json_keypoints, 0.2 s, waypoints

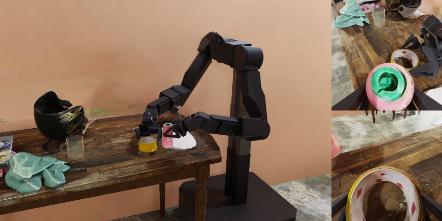R 533 182 52, 35 78 -51, 91 -41 0, 90. L 471 287 140, 77 -45 -45, -50 -87 1, 48. Camera 983 1690 794, -32 -88 -34, -94 34 0
{"right": {"points": [491.4, 88.3, 113.2, 483.3, 204.6, 51.3, 583.5, 160.1, 51.7]}, "left": {"points": [378.2, 340.7, 193.4, 454.2, 257.5, 140.1, 487.9, 316.0, 139.6]}}

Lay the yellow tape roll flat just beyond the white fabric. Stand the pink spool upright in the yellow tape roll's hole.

{"right": {"points": [492.1, 89.3, 96.5, 502.0, 196.1, 32.4, 565.2, 167.9, 32.7]}, "left": {"points": [377.5, 338.7, 192.8, 464.4, 274.0, 139.7, 476.6, 295.2, 139.5]}}
